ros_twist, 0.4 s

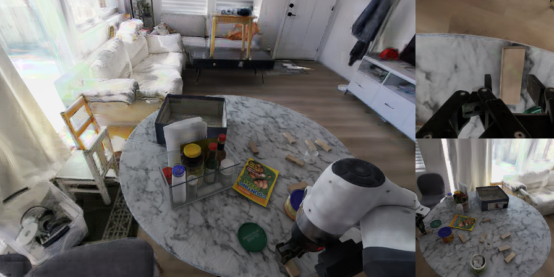R 383 112 30, 0 0 -100, 33 95 0, 47. Camera 370 452 604, 59 -51 -63, -62 -78 6

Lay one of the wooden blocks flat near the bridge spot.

twist: {linear: {x: 0.000, y: 0.000, z: -0.012}, angular: {x: 0.00, y: 0.00, z: 0.00}}
gripper: {position: 0.048}
